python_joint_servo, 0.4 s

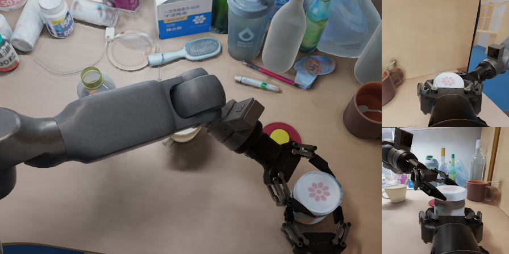R joints -97 70 21 114 11 7 7, 405 -183 45, 96 17 -21, 17 -99 0, 81. L joints -4 -70 60 -71 -49 -3 55, 393 -196 96, -35 -85 -40, -93 38 1, 84. Camera 122 4 941, 40 7 -91, 16 -99 0
right.servo_j([-1.694, 1.219, 0.360, 1.986, 0.200, 0.115, 0.126])
right.gripper.move(0.081)
left.servo_j([-0.076, -1.215, 1.052, -1.232, -0.859, -0.060, 0.960])
left.gripper.move(0.084)

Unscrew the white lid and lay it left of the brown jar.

right.servo_j([-1.694, 1.220, 0.360, 1.985, 0.198, 0.114, 0.127])
right.gripper.move(0.040)
left.servo_j([0.013, -1.063, 1.021, -1.529, -0.865, 0.084, 0.578])
left.gripper.move(0.043)
